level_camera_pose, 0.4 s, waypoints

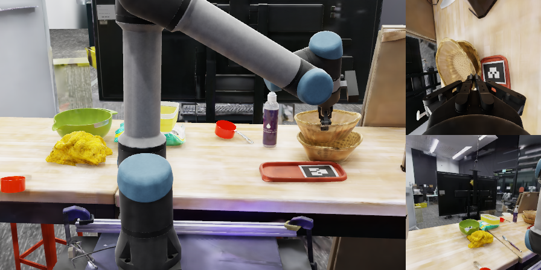R 344 421 1234, 18 86 48, -10 50 -86, 6. Camera 563, 0 35 94, 100 0 0
R586605558518586548490550414006

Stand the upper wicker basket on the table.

R556593542496587549529548417000
